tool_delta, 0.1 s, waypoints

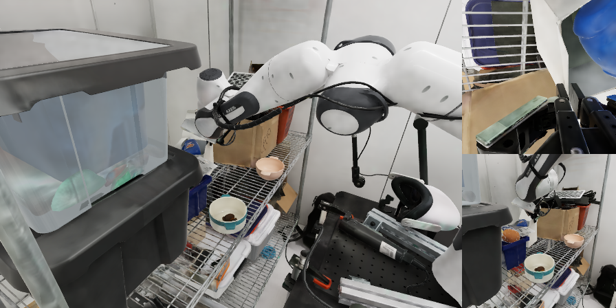R -84 492 972, -7 89 45, -89 -26 38, 10. Camera 650, 0 49 87, 100 0 0

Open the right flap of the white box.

R518501500509500527501
